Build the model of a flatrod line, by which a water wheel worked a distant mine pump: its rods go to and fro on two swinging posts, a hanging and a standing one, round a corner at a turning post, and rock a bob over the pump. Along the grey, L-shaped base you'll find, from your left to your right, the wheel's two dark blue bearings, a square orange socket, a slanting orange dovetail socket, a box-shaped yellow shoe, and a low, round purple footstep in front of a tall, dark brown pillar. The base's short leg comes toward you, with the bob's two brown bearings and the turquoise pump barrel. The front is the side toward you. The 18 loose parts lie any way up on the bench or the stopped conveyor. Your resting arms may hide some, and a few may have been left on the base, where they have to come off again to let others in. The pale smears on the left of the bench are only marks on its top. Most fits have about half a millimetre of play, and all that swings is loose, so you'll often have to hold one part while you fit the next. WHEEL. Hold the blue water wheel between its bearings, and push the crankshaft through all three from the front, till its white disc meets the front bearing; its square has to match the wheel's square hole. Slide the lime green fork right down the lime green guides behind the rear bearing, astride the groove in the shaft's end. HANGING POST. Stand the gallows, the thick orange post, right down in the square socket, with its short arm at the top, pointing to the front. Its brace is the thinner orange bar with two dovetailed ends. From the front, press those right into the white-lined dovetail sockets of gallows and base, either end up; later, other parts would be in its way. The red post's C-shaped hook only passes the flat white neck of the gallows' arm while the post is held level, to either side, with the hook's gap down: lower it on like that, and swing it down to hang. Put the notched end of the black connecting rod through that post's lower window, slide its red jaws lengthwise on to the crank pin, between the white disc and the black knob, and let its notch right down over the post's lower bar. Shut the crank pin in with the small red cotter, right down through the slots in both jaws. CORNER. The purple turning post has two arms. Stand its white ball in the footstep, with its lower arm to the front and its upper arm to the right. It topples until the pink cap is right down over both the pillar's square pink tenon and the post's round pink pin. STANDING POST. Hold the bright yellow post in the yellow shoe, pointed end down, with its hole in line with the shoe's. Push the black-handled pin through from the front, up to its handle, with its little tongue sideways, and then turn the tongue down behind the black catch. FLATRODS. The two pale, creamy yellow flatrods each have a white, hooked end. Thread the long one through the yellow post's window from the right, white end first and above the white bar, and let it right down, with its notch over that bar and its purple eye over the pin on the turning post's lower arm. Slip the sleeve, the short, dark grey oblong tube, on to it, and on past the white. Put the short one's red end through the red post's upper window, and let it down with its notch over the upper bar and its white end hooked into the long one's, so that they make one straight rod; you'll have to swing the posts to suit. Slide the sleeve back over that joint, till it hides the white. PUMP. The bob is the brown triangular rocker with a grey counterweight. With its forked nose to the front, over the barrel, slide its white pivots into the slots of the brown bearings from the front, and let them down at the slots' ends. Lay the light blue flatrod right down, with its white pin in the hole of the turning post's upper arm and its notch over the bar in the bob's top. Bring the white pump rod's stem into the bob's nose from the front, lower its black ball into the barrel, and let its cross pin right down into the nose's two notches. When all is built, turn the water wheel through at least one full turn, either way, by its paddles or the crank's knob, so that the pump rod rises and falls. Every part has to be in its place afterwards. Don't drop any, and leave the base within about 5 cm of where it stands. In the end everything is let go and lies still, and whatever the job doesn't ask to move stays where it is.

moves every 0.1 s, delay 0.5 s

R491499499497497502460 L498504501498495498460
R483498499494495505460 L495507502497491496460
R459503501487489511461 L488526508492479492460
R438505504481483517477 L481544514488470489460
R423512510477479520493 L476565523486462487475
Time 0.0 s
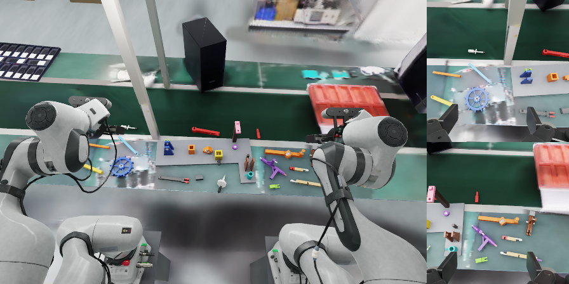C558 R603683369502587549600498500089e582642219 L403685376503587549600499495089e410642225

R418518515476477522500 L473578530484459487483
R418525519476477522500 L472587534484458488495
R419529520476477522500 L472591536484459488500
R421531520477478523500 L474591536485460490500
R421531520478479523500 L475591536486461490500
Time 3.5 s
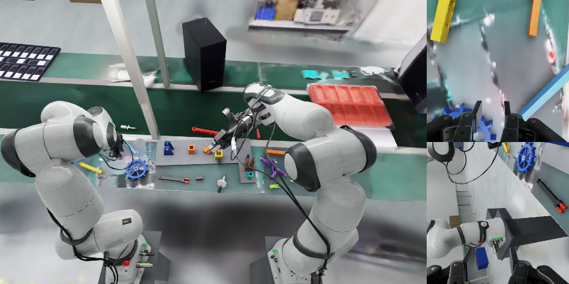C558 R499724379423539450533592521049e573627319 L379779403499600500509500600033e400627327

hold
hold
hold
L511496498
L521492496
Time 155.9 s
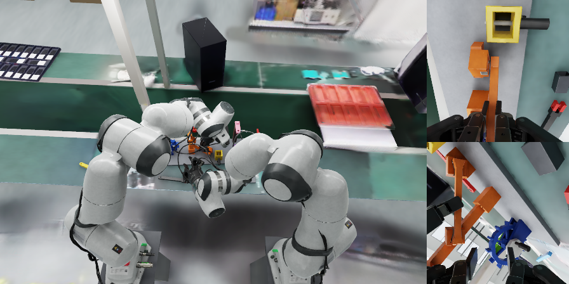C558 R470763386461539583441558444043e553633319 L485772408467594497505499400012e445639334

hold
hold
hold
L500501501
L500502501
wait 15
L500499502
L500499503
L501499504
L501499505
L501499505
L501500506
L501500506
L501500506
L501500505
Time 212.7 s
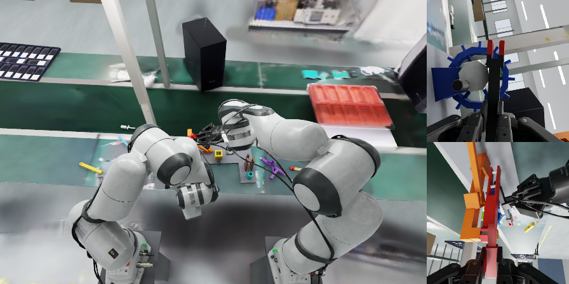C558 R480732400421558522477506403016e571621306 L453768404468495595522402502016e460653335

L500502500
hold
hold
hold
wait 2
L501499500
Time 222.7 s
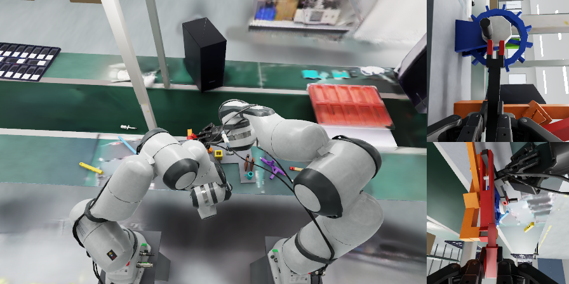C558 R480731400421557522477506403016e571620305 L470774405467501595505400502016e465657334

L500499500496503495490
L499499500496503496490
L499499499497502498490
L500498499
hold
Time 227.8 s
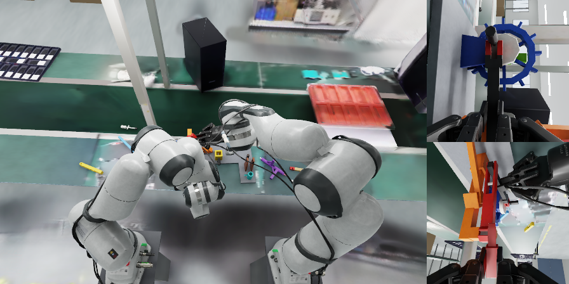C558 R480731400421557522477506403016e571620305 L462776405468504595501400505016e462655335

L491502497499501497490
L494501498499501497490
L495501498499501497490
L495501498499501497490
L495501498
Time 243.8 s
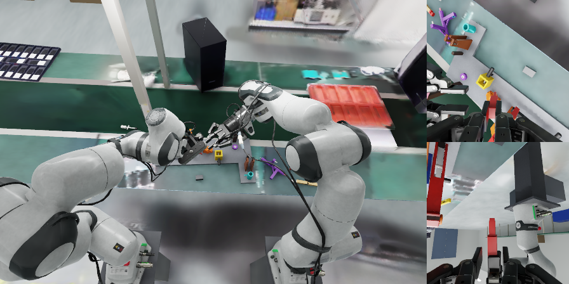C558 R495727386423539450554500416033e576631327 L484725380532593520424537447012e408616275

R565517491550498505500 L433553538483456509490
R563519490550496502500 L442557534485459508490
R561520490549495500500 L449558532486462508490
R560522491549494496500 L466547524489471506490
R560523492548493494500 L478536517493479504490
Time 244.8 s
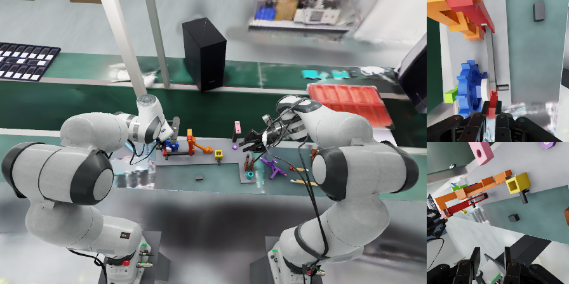C558 R538739391420559492559576471035e587620307 L441752401502600504497504400012e417617303

R558532493538481476500 L498495497
R557534494534478474500 L498495496
R556536495531477472500 L500495496
R551539497526476471500 L501495496
R547543498521476471500 L501496495
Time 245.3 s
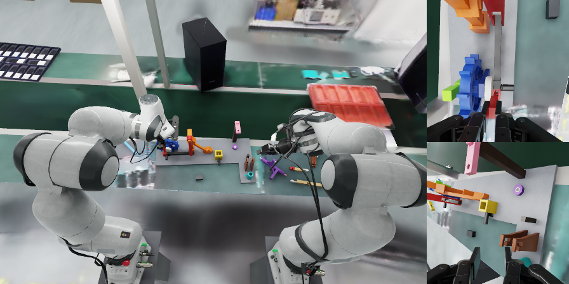C558 R562751391431571514572564526035e589618301 L439757403501600502504502400012e417619310

R534539498514481477500 L501497495
R523535499509486482500 L501499496
R512524500505491489500 L500500497
R507515502503495493500 L500502497
R504510501502498496500 L500502498
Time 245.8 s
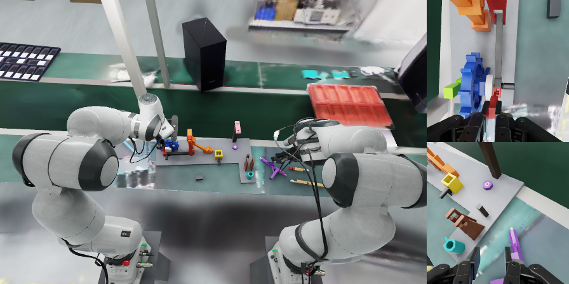C558 R582762392451582530572519566035e590618302 L439756404501600502505502400012e417618310

R504507501502499497500
R503506499501500497500
R503507499
R502507498
R501506498
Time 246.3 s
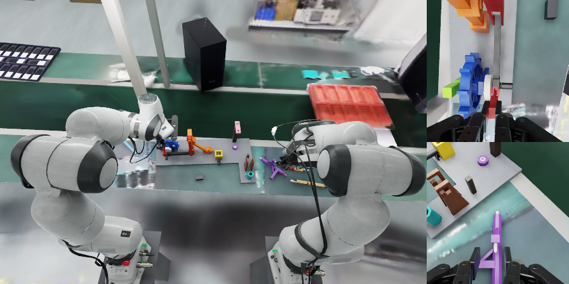C558 R589770391460586531563501578035e590620309 L439755403501600501505501400012e417618309

R502504498
hold
R501499501
R501498502
R501498501
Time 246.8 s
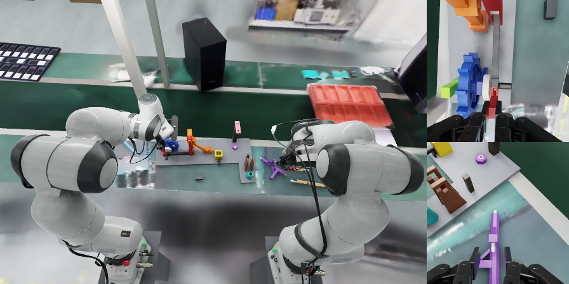C558 R590771392462586532563499578035e590620309 L439755402501600501506501400012e417618309

R501498501
hold
hold
hold
hold
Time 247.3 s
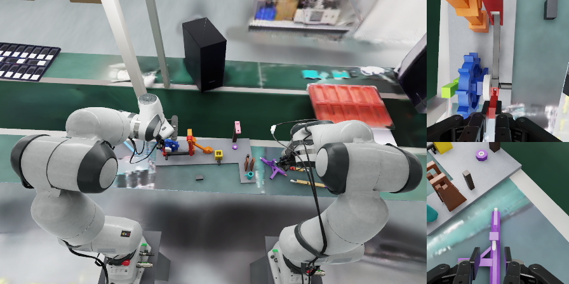C558 R590772391462587532563499578035e589621310 L439755402501600501506501400012e417618309

hold
L500502500
L500505500
L500507501
L500509501500501499490
L500508502
L500507502
L499506503
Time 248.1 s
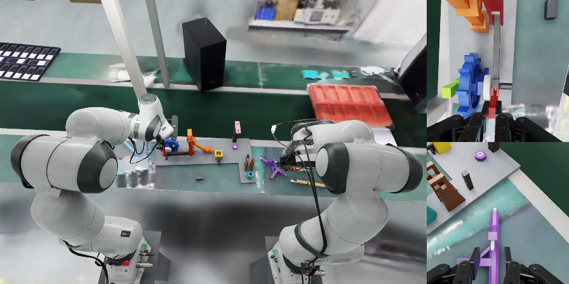C558 R590772391462587532563498578035e590621310 L439755403501600502505502400012e417618309

L499505503
L499505503
L499505503
L499505503
L499505503
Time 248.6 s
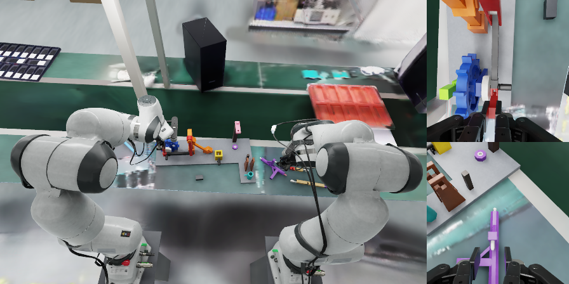C558 R590772391462587532563498578035e590621310 L439756402502600502504502400012e417618309

L500504503
L501502503
L501500503
L501498503
L501499502
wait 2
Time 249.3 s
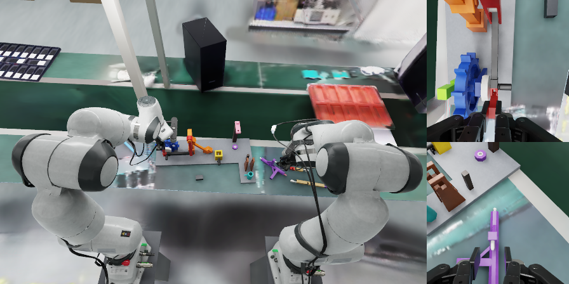C558 R590772391462587532563498578035e590621310 L439758402502600502504502400012e417618310

hold
hold
hold
hold
hold
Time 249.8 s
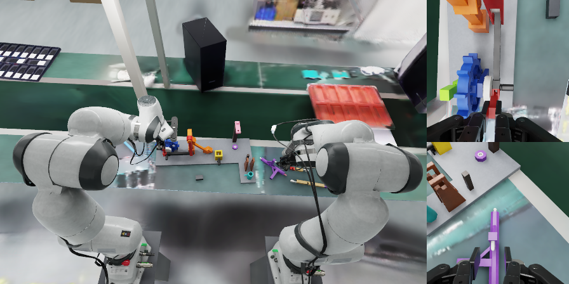C558 R590772392462587532563498578035e590621310 L439758403502600502504502400012e417619311

L500500499
L500501499
L500503499
L501504500
L501505500
L501505500
L501505501
L501505501
L501506501
L501506501
L501506501
L501505501
L501504501
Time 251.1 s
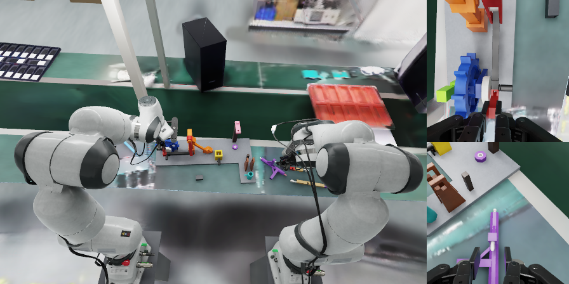C558 R590772392462587533563498578035e590621310 L439759403502600501504501400012e417619311

L501504500
L501503500
L501503500
hold
hold
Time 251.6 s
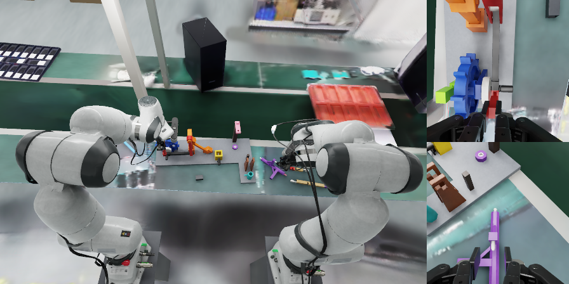C558 R590772391462587532563499578035e590621310 L439760403502600501505501400012e417619312

hold
hold
hold
L500498499
L499498499
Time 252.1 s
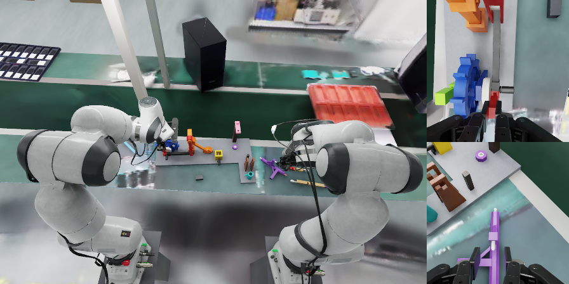C558 R590772391462587532563499578035e590621310 L439761403503600501505501400012e417620313

L499498499
L499498499
L499498499
L499501499
L499503499
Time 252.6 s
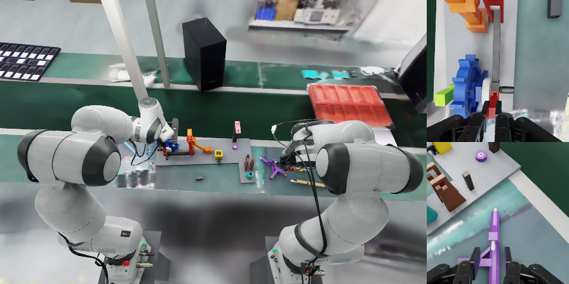C558 R590772391462587532563498578035e590621310 L439761403503600502504501400012e417620313

L500506499
L500508500
L500510501
L501512501
L501514501
L501516501
L501514501
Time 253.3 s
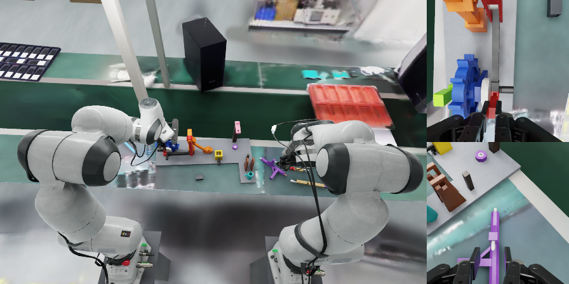C558 R590772391462587532563499578035e590621310 L439762403502600502504502400012e417620313

L501511501
L500508501
L500507502
L500506502
L500504502
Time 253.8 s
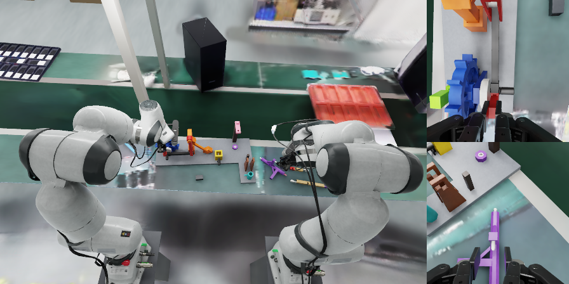C558 R590772391462587532563499578035e590621310 L439764403502600503504503400012e417620314

L500503502
L500502501
L500502501
L500502501
L500502501
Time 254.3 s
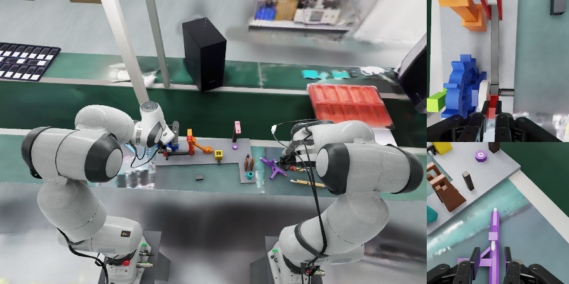C558 R590772391462587532563499578035e590621310 L439765403502600503504503400012e418621316

L500502501
L500502501
L500502501
L500502501
L500502501
L500502501
L500502501501500500514
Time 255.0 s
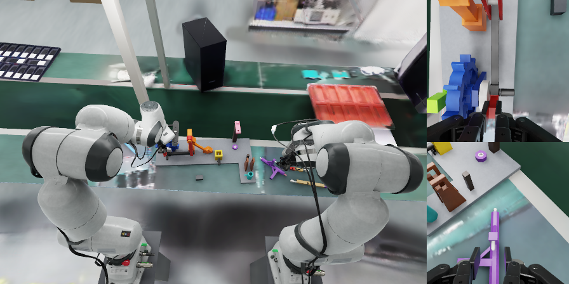C558 R590772391462587532563499578035e590621310 L439766403502600502504502400012e418621316

L500502501501500500510
L500502501501500500510
hold
L500497503
L499497502
L499497501
L499496501
